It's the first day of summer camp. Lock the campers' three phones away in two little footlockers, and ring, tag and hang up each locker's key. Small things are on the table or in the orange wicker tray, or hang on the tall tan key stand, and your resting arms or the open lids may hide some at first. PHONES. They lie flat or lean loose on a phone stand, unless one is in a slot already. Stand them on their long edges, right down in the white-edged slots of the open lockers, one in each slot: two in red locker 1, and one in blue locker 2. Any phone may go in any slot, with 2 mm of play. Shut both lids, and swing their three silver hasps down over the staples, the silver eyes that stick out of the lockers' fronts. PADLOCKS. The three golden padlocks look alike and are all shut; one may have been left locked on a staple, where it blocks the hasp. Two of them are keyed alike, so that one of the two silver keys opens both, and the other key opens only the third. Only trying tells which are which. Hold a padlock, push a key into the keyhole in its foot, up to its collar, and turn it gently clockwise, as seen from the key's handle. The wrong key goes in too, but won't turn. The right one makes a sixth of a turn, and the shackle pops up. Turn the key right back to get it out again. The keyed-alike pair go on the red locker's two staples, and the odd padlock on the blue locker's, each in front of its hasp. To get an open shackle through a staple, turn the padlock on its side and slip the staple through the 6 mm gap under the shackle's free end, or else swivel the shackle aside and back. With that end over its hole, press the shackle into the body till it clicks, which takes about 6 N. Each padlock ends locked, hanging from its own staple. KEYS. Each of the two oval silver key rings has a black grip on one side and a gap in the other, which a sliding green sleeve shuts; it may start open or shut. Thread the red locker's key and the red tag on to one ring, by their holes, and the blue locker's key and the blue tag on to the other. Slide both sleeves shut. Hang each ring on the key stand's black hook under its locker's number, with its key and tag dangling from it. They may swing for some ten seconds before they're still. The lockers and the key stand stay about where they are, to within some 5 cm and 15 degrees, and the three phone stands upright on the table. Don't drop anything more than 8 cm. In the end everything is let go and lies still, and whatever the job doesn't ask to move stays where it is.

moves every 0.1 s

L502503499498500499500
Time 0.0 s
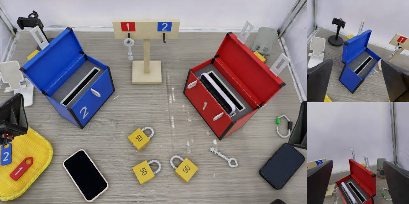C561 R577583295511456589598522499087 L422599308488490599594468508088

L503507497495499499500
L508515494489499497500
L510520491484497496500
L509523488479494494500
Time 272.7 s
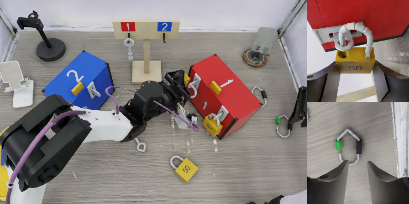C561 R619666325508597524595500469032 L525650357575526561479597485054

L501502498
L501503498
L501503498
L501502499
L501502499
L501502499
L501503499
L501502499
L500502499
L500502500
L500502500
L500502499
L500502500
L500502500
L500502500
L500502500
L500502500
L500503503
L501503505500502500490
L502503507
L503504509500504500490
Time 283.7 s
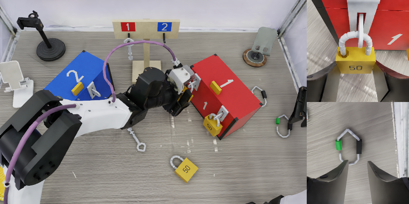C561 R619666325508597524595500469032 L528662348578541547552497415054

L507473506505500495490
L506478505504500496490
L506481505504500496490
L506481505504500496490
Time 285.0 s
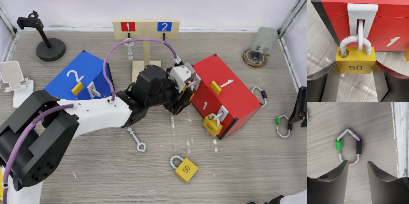C561 R619666325508597524595500469032 L528660348578541547552497415054

L501511502505500495490
L500514502505500496490
L500514502504500496490
L500517502504500496490
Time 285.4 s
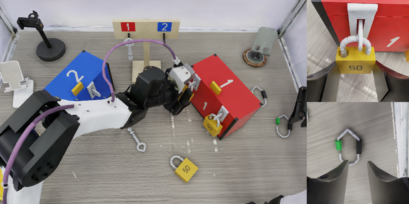C561 R619666325508597524595500469032 L528660348579540547552498415054

L500520502503500497490
L499523502503500497490
L499525502503500497490
L499524501503500497490
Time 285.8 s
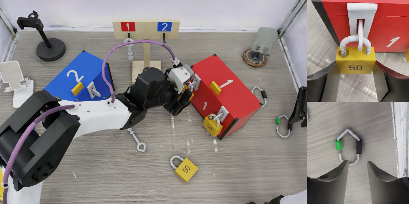C561 R619666325508597524595500469032 L528660348579538548552498415054

L499524502502500498490
L499524501
L499524501
L499524501
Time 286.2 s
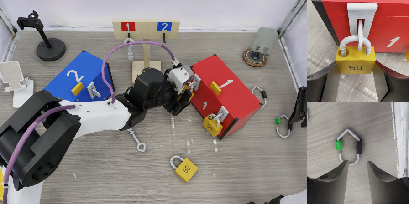C561 R619666325508597524595500469032 L528660348579537548552499415054

L499524501
L499523501
L498522500
L497521498
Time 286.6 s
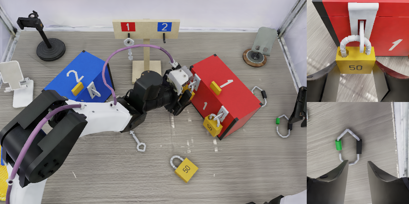C561 R619666325508597524595500469032 L530661349581532549552500415054

L495519496497501503490
L495517496496500503490
L495517496496500504490
L494519495496500504490
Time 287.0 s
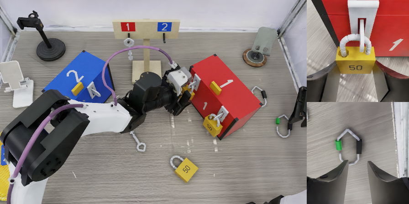C561 R619666325508597524595500469032 L530661350582530549552500414054

L493522495496500504490
L493524494495500504490
L492525495495499505490
L492523495495499506490
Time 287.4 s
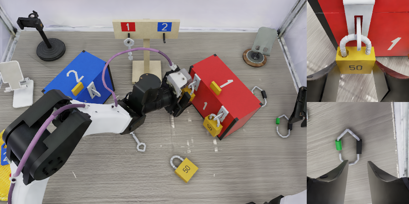C561 R619666325508597524595500469032 L530662349583528548550500413054

L492523496495498506490
L492523495494498506490
L491523496494498506490
L491523496494498506490
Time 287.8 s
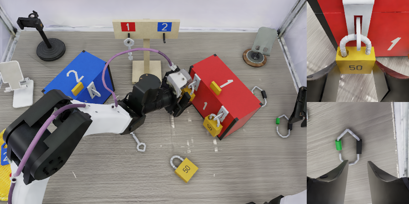C561 R619666325508597524595500469032 L530662349583528548550500413054

L491523496494498507490
L492522495494498506490
L492522496494498506490
L492521496494498506490
L492521496494498506490
L493521496495498506490
L493520496495499506490
L493520496495499506522
L493520496494499506522
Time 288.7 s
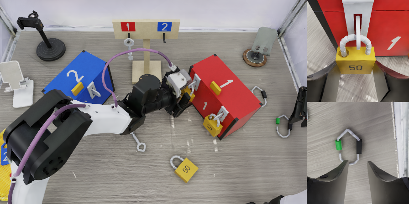C561 R619666325508597524595500469032 L530664348582530548551500414063

L493520495494499506521
L498505499
L504486504503500497500
L507478506506500495500
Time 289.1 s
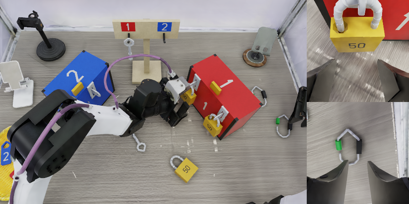C561 R619666325508597524595500469032 L526673346579541546552497415074

L507478506506500495500
L507478507506500495500
L506479507505500495500
L505481506504501496500
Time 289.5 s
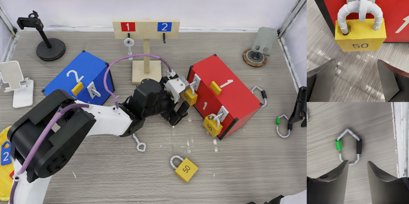C561 R619666325508597524595500469032 L527672347579539547552498415074

L505484504504501496500
L504486503503501497500
L504489501502501498500
L502492500
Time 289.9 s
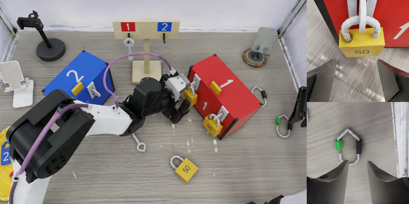C561 R619666325508597524595500469032 L528668348580535548552499415074

L501496500
hold
L499504498
L500505497
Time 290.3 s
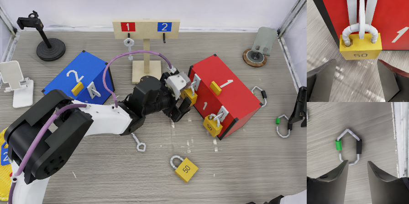C561 R619666325508597524595500469032 L528667348581534549552499414074

L500505498
L499505498
L499504499
L499505499
L499505499
L499504499
L499504499
L499504499
L499504499
L499503500
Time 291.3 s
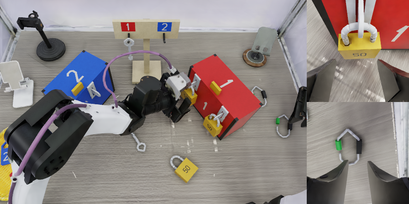C561 R619666325508597524595500469032 L528667348581534548551499414074

L499503500
L499502500
L500502499
L500502499
L497501497
L492500496
L484496490
L476493485
L472485483501501501460
L472477487503503501460
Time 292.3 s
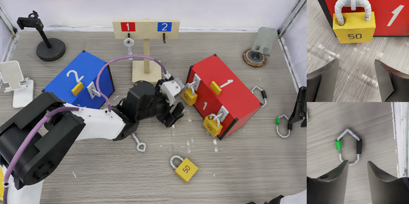C561 R619666325508597524595500469032 L523668342580538546550498414050

L475480489505507506466
L477489486504512511493
L479499483504515517500
L479506480503518521500
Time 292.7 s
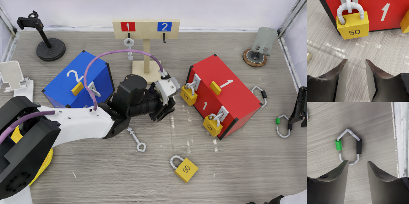C561 R619666325508597524595500469032 L518661340582540542543506410031

L480507480503519522500
L481503482504520522500
L481499484504520522500
L480498483504521522500
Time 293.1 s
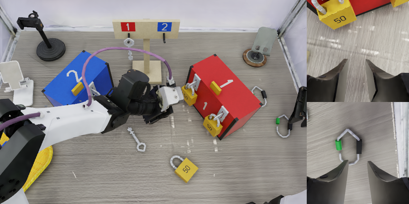C561 R619666325508597524595500469032 L514662335578557528521518404031

L479499482504521522500
L477501480503521523500
L477502479503521523500
L477501478503521523500
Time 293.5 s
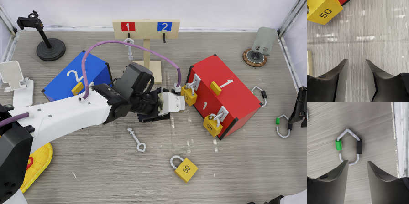C561 R619666325508597524595500469032 L510662333570569518501524403031

L478501478503521523500
L476501478503520524500
L477501477504520525500
L476502477504520525500
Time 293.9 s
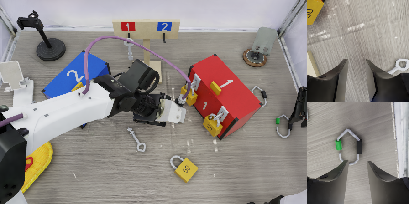C561 R619666325508597524595500469032 L506660328558581508475527407031

L474504478504520526500
L473504479503520526500
L472505480503519526500
L472506480503519527500
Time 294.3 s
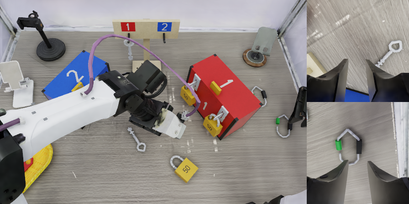C561 R619666325508597524595500469032 L502658324542591504453526416031

L471509479502519528500
L471509480502519528500
L470510481502519529500
L469510481502519529500
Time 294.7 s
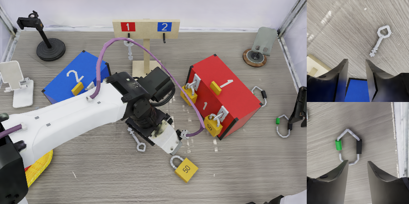C561 R619666325508597524595500469032 L498657319524597503433519428031

L470512482502518528500
L471513484502517527500
L475518489501513522500
L478521492500508517500
